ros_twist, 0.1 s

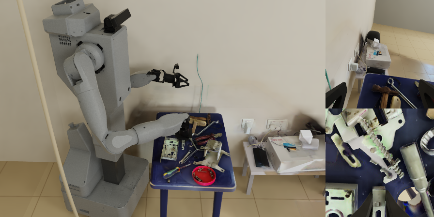R 499 29 14, -6 25 -97, 97 24 1, 16. L 434 308 271, 94 27 -21, 31 -93 19, 89. Camera 860 -1457 1302, -26 78 -56, 95 32 0

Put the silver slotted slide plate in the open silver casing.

right_twist: {linear: {x: 0.006, y: -0.005, z: 0.048}, angular: {x: -0.01, y: 0.03, z: -0.02}}
right_gripper: {position: 0.000}
left_twist: {linear: {x: 0.000, y: 0.000, z: 0.000}, angular: {x: 0.00, y: 0.00, z: 0.00}}
left_gripper: {position: 0.089}
